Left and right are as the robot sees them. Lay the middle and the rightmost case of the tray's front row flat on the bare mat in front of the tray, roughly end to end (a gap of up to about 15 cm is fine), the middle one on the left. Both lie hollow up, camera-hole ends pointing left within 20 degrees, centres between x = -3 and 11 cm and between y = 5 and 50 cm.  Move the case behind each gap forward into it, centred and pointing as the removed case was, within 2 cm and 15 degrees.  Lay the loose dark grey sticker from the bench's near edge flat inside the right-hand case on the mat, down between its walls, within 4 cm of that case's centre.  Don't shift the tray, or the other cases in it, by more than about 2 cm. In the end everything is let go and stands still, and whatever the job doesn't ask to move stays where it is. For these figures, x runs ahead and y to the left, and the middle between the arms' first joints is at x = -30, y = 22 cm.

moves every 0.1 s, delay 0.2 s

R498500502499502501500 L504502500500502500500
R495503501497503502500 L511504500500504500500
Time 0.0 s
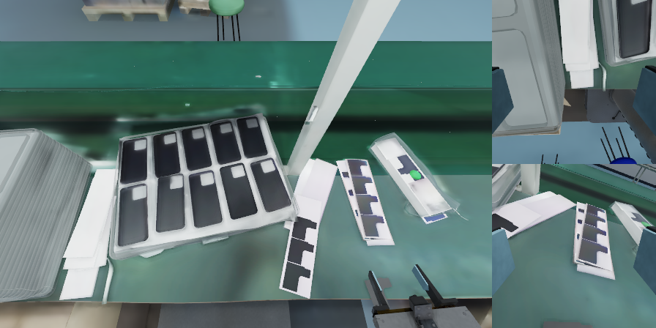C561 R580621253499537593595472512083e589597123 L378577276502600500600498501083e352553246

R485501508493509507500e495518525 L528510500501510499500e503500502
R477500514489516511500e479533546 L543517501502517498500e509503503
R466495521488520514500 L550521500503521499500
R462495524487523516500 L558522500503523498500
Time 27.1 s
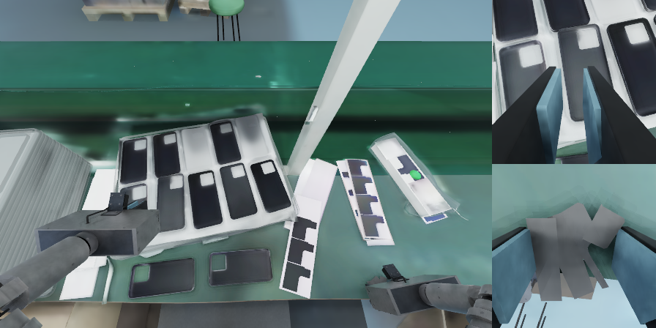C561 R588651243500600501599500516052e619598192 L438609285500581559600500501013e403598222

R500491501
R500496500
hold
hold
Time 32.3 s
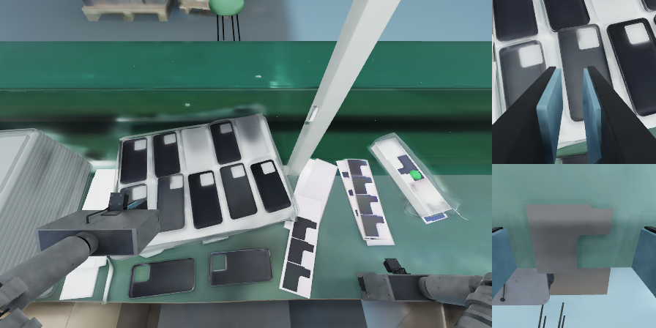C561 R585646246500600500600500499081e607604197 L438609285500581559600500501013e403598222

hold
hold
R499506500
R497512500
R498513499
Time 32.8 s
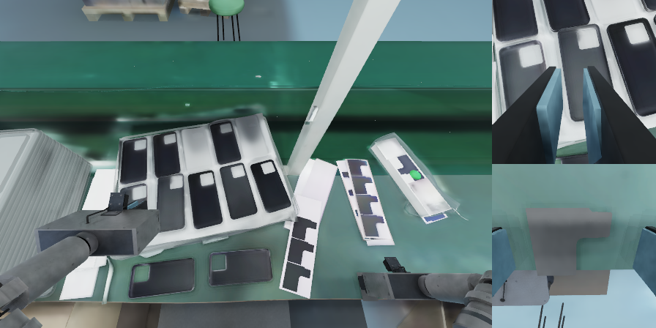C561 R584646247500600500600500500082e606604197 L438609285500581559600500501013e403598222

R498511499
R499507499
R500505500
R500502500
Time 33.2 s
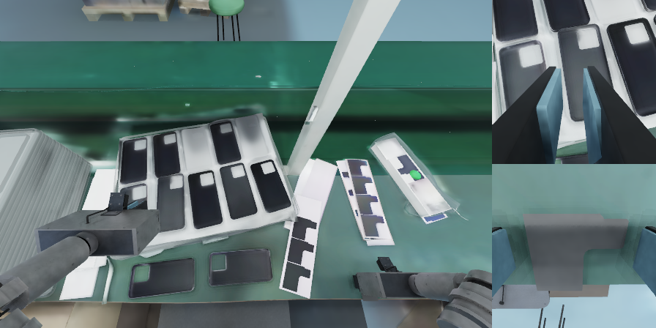C561 R583650247500600500600500500082e606605195 L438609285500581559600500501013e403598222

hold
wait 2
R501501500500500499496
R501502499
R500503499500500500493
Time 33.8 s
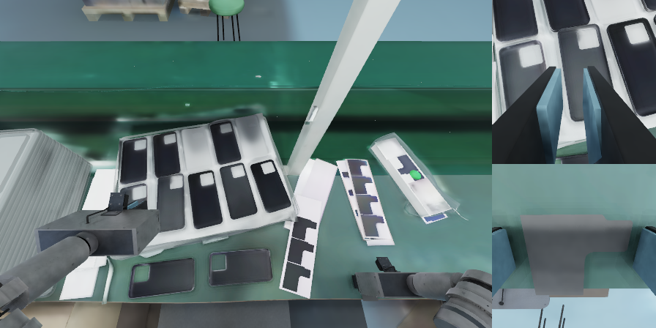C561 R583651247500600500600500500081e606605195 L438609285500581559600500501013e403598222

R501503499500500500494
hold
hold
hold
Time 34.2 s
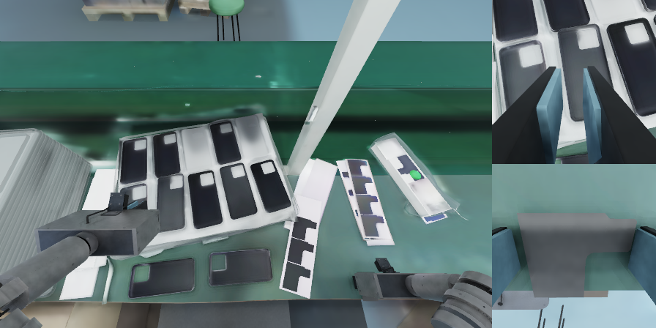C561 R583652247500600500600500500075e606605194 L438609285500581559600500501013e403598222

hold
hold
R501501500
hold
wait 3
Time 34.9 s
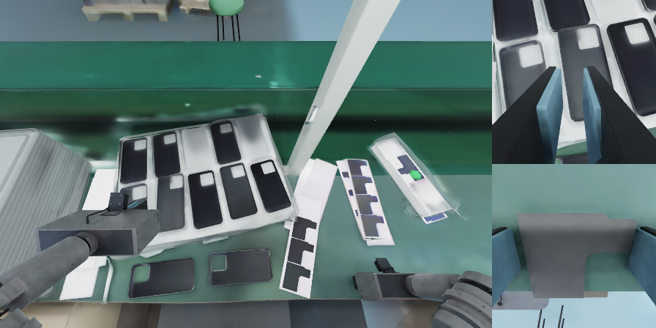C561 R583652247500600500600500500075e606605194 L438609285500581559600500501013e403598222

R500500500500500500495
R500500500500500500495
R500500500500500500495
R500500500500500500495
R500501500500500500495
R501501500500500500495
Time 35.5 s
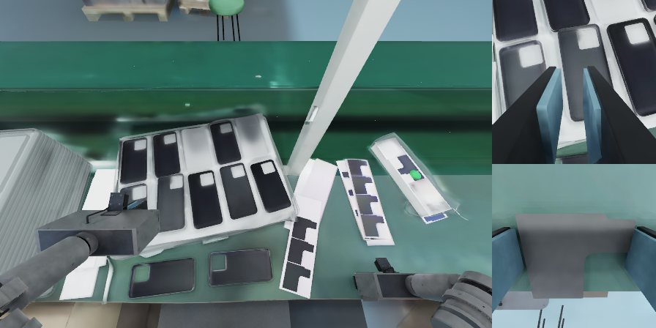C561 R583652247500600500600500500070e606605194 L438609285500581559600500501013e403598222

R501500500500500500495
R500499500500500500495
R500498499500500500495
R500500500500500500495
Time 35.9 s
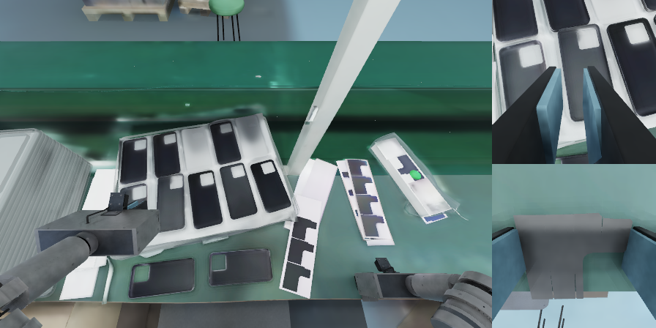C561 R583652247500600501600500500065e606605194 L438609285500581559600500501013e403598222

R500500500500500500495
R500500500500500500495
R500500500500500500495
R500500500501500500495
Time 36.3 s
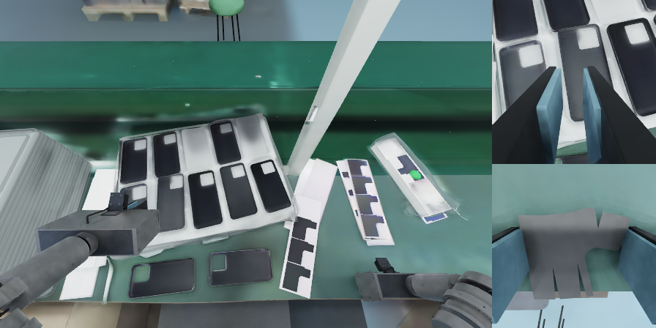C561 R583652247500600501600500500060e606605194 L438609285500581559600500501013e403598222

R500500500501500500495
R499500500500500500495
R500500500500500500495
hold
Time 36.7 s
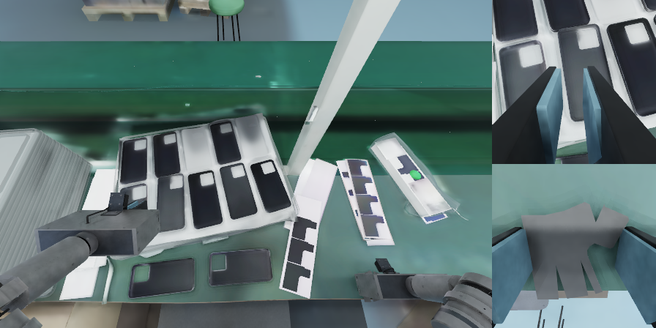C561 R583652247500600501600500500056e606606194 L438609285500581559600500501013e403598222

hold
hold
hold
hold
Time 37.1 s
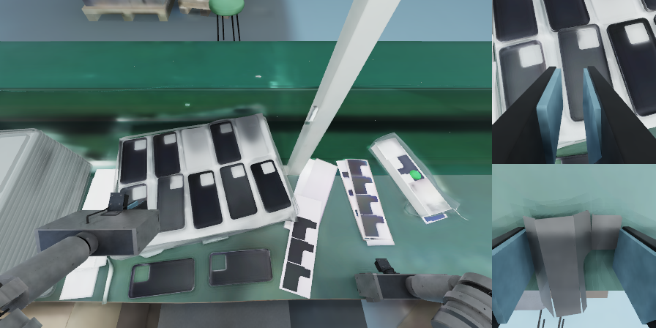C561 R583652247500600501600500500053e606606194 L438609285500581559600500501013e403598222

hold
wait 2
R500499500500500500495
R500497501500500500495
R500492502500500500495
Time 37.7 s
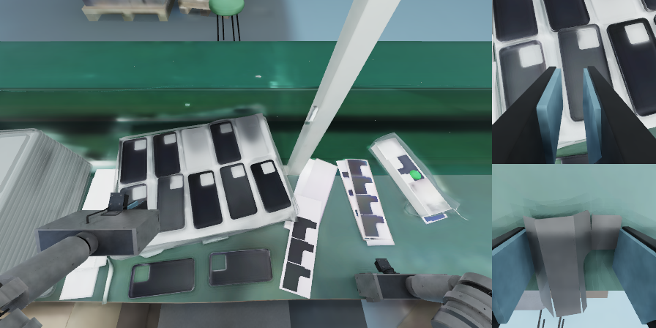C561 R583652247500600501600500500052e606605194 L438609285500581559600500501013e403598222

R500488503500500500495
R499486504500500500495
R500486504500500500495
R500491503500500500495
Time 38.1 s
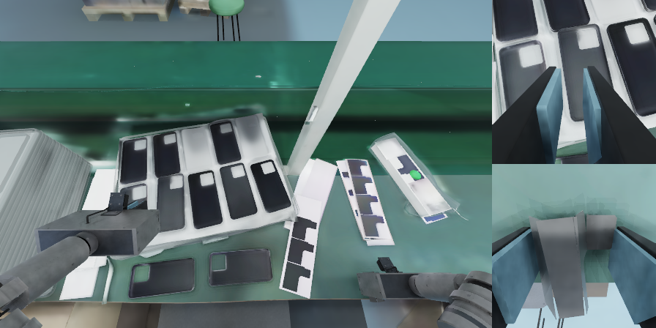C561 R583649247500600501600500500046e606605196 L438609285500581559600500501013e403598222

R500495501500500500495
R499498500
hold
hold
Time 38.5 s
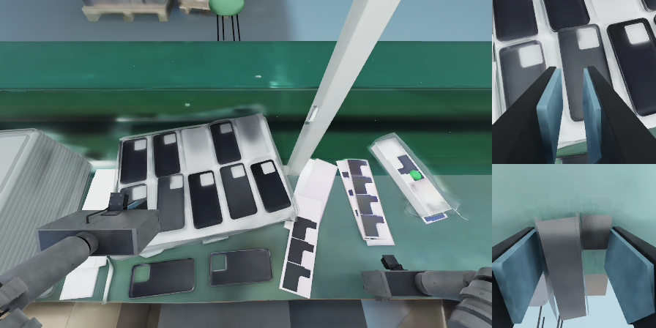C561 R584646248501600500600499500041e606604198 L438609285500581559600500501013e403598222

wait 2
R497493501
R494485501
R477475503
R461467506
R448479509501498501500
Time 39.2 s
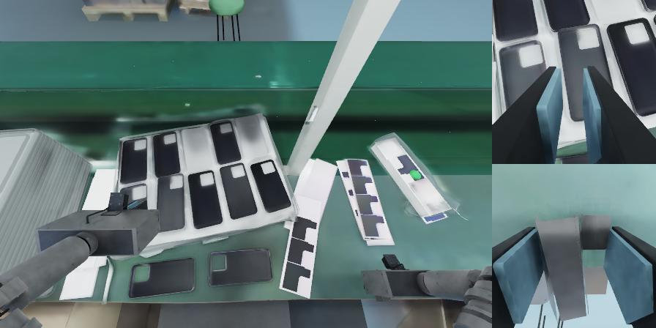C561 R581641248501600500600499500041e603604202 L438609285500581559600500501013e403598222

R441493509501497501500
R439498507
R439499507
R440499507500498500500
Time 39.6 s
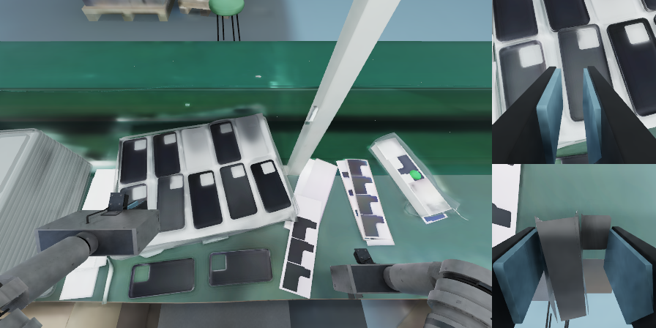C561 R559634251500600500600500501041e587603213 L438609285500581559600500501013e403598222

R440499507
R440499507500498501500
R440499506e465485515
R440499507500498500500e467481516
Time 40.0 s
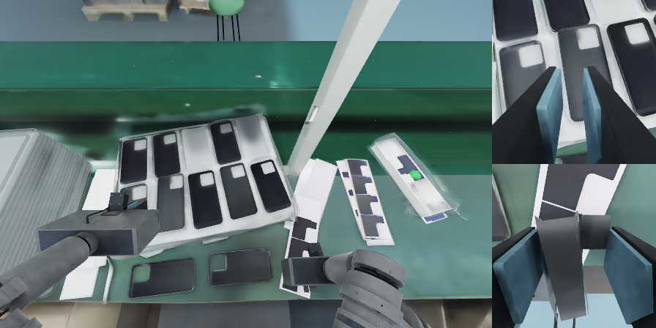C561 R534634254500600500600500503041e568600219 L438609285500581559600500501013e403598222

R442499508
R447505506501498500500
R452511505
R470509503e488485510
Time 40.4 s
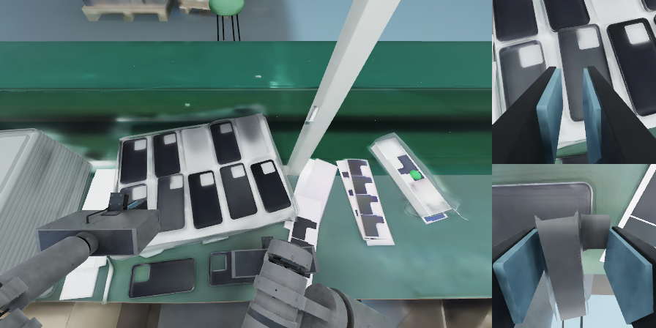C561 R509635257500600500600500505041e554593225 L438609285500581559600500501013e403598222

R485504501e500487512
R497502503
hold
hold
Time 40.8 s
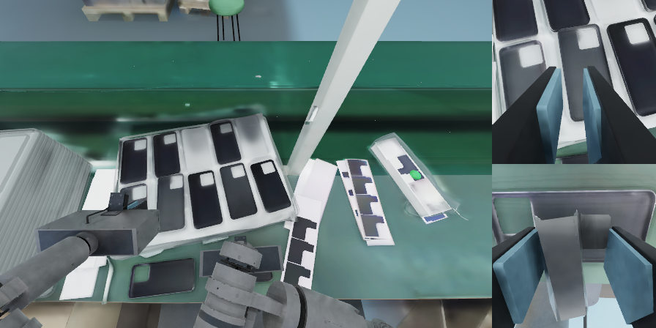C561 R496637257499600501600501507041e547588227 L438609285500581559600500501013e403598222

hold
R500506501
R501513501
R503523501499502500500
R504530502499503500500e511503501
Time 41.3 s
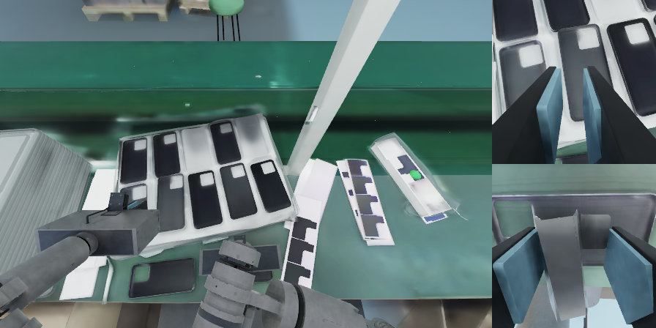C561 R496639258499600501600501507041e548588227 L438609285500581559600500501013e403598222

R503522501e511499505
R504511501
R501504501
hold
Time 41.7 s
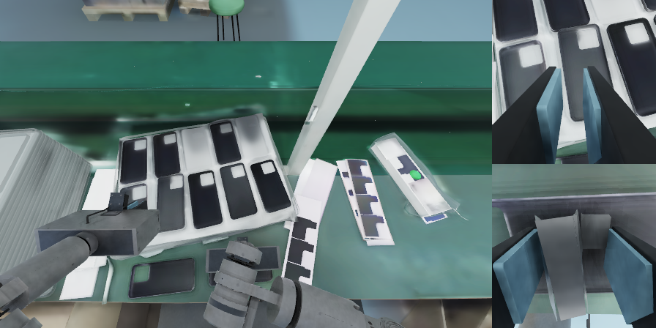C561 R497649259499600500600501504041e551589227 L438609285500581559600500501013e403598222

hold
hold
R500502500
R500503500
R500504500
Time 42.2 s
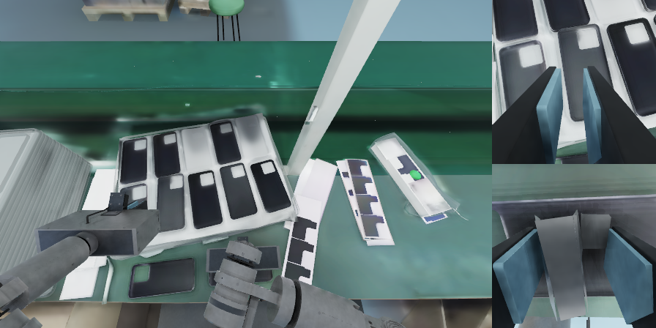C561 R497649259499600500600501504041e551589227 L438609285500581559600500501013e403598222

R500505500e505496506
R500503500500500500538e505495506
R502500502501500499538
R500500500500500500523
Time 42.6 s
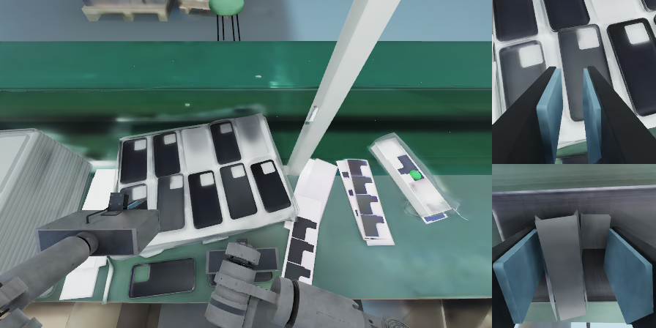C561 R497651258499600499600501504048e552589228 L438609285500581559600500501013e403598222

hold
hold
hold
hold
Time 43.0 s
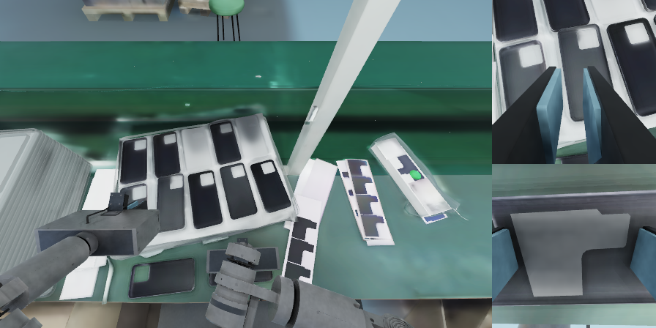C561 R497651258499600500600501504078e552588228 L438609285500581559600500501013e403598222

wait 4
R500496500
R500493500
R499480500
R499468500
R499464501e503482515
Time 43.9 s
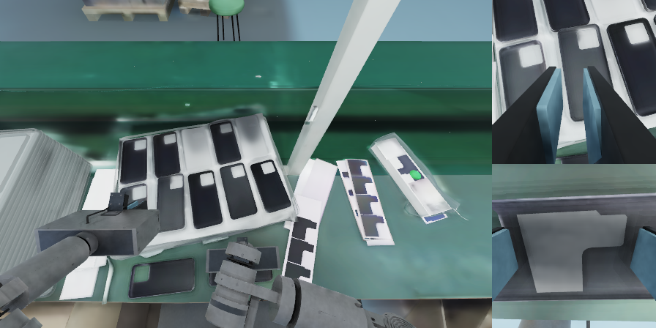C561 R497649259499600500600501504078e552587230 L438609285500581559600500501013e403598222

R499464501e503481516
R501476502
R499487501
R499495500
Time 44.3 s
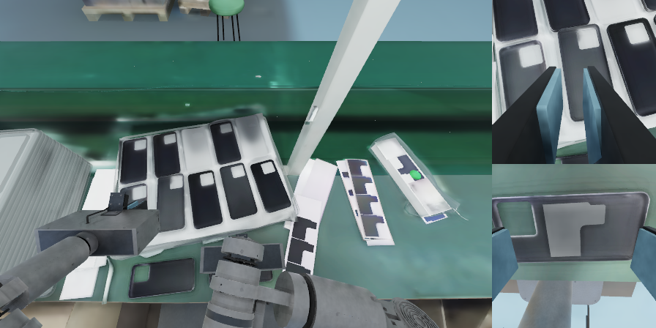C561 R497635259499600500600501504078e553582234 L438609285500581559600500501013e403598222

hold
hold
hold
hold
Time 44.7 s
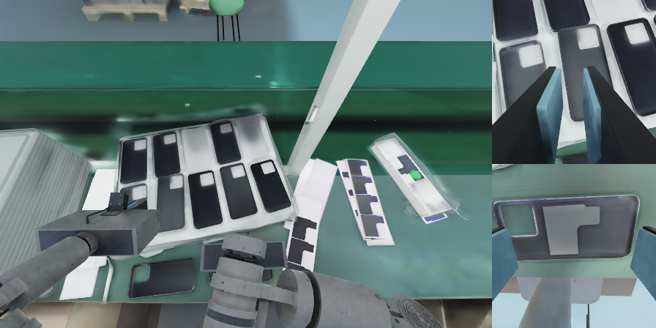C561 R498633259499600500600501504078e553580235 L438609285500581559600500501013e403598222

hold
hold
hold
hold
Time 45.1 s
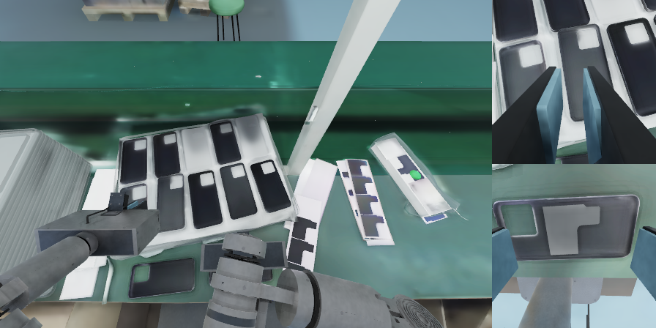C561 R498633259499600500600501504078e553580235 L438609285500581559600500501013e403598222

hold
hold
hold
hold
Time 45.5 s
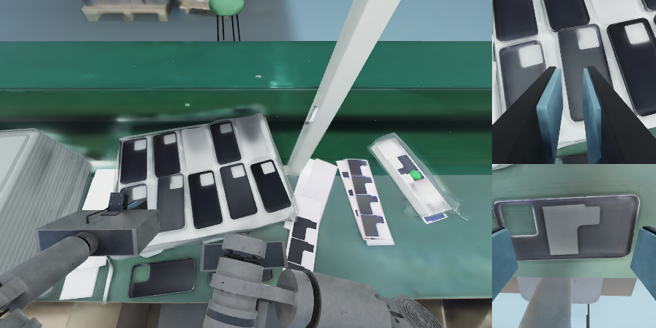C561 R498633259499600500600501504078e553580235 L438609285500581559600500501013e403598222

hold
hold
hold
hold
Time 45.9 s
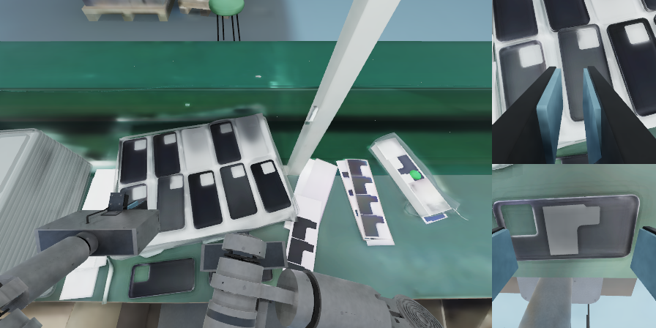C561 R498633259499600500600501504078e553580235 L438609285500581559600500501013e403598222

done
